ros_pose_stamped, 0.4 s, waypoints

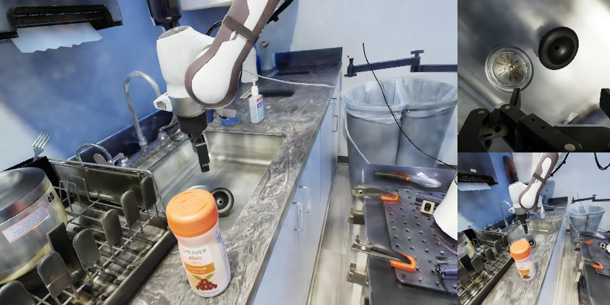R 620 -15 194, 10 -13 -99, -61 77 -16, 87. Camera 267 524 542, 39 -80 -46, -92 -36 -15
pose: {position: {x: 0.6196, y: -0.0155, z: 0.1935}, orientation: {x: -0.327, y: 0.942, z: -0.078, w: 0.024}}
gripper: {position: 0.0874}

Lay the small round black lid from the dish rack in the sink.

pose: {position: {x: 0.6226, y: -0.0157, z: 0.1924}, orientation: {x: -0.327, y: 0.941, z: -0.079, w: 0.023}}
gripper: {position: 0.0876}
